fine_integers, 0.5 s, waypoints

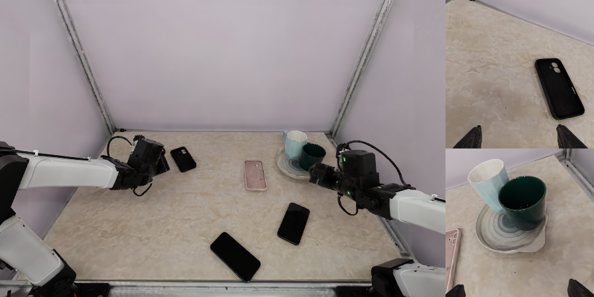R 330 -339 131, 85 2 -53, -13 -96 -24, 91. L 389 256 115, 83 14 -54, 30 -93 22, 66. Camera -173 1 653, 77 0 -64, 1 -100 1
33047,-33922,13139,-26020,3505,-14322,9100,38881,25607,11509,26531,5727,14908,6560

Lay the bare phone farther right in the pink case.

33049,-33922,13142,-26019,3505,-14323,9100,44969,23987,8605,28762,7068,11682,4936
